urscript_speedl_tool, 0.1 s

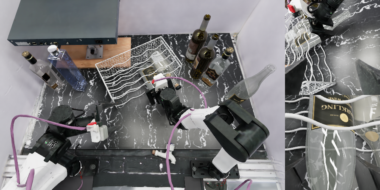R 63 737 374, -33 37 87, 89 -19 42, 78. L -112 604 192, 93 22 28, 12 54 -83, 86. Camera 789, -2 91 42, 100 2 0

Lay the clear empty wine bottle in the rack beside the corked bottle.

speedl(in_tool([-0.029, 0.005, 0.016, -0.02, -0.10, 0.00]), a=5) # right
rq_move(145) # right
speedl(in_tool([0.000, 0.000, 0.000, 0.00, 0.00, 0.00]), a=5) # left
rq_move(1) # left
